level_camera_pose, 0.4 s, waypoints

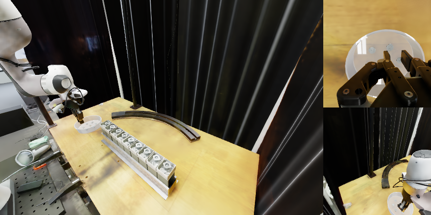R -543 436 629, 0 100 -1, -78 0 62, 27. Camera 501, -1 48 87, 100 2 0
R364609407500600499422500562027

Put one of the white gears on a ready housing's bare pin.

R364618406500600499422500562027
